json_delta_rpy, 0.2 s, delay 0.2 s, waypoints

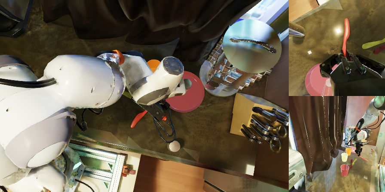R 320 -311 18, -20 10 -97, 46 89 0, 16. Camera 146 -314 1024, 20 4 -98, 22 -98 0

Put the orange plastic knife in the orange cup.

{"arm": {"position": {"x": 29.3, "y": 6.5, "z": 80.0}, "rotation": {"roll": -7.9, "pitch": -15.0, "yaw": 12.3}, "grip": 0.00}}
